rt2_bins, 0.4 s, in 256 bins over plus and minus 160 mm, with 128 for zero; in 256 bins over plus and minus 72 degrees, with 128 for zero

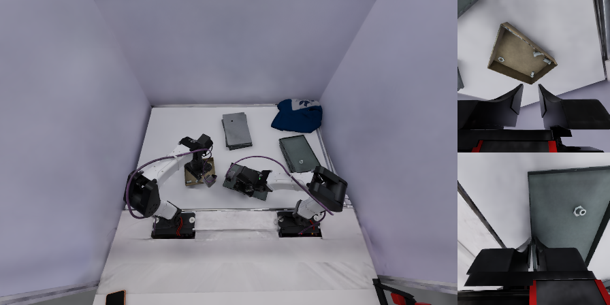R 138 -43 21, 15 40 -90, 93 -37 -1, 8. L 229 204 122, -1 1 -100, -73 68 2, 37. Camera -167 40 969, 50 -1 -87, -1 -100 0

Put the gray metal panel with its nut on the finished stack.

0 127 128 137 128 129 128 255 128 128 128 128 128 128 148
